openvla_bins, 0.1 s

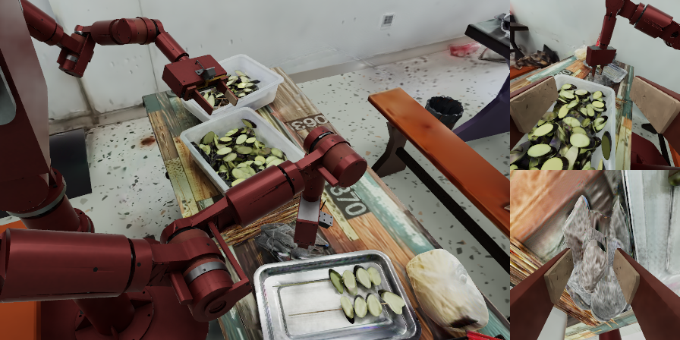R 114 151 845, 0 71 71, -20 69 -69, 41. L -82 -160 887, 64 72 -25, -67 38 -64, 73. Camera 751, -1 -71 -71

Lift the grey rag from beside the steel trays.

128 127 128 128 128 128 141 128 128 128 128 128 128 255
